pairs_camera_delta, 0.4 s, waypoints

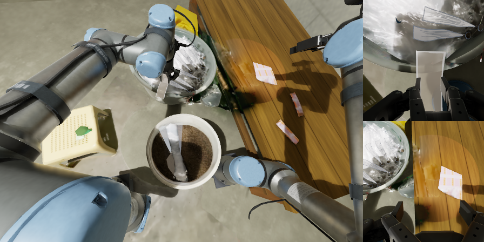R 433 -256 476, -15 -19 97, 98 -16 12, 88. L -81 -206 663, -9 28 96, 97 25 2, 33. Camera 972, 8 -33 -94

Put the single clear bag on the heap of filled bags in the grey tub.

L: position x=-39 y=-104 z=+69 rotation rx=+1.6 ry=+0.6 rz=+1.8 grip=-33
